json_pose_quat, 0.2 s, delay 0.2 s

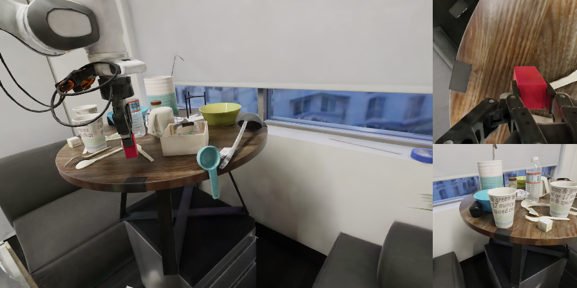R 377 -78 75, 0 2 -100, 63 78 1, 30. Camera 82 -606 271, 73 57 -38, 59 -81 -7
{"arm": {"position": [0.377, -0.078, 0.075], "rotation": [0.003, -0.334, -0.942, -0.007], "gripper": 0.030}}

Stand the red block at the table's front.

{"arm": {"position": [0.348, -0.084, 0.049], "rotation": [0.001, -0.327, -0.945, 0.000], "gripper": 0.000}}
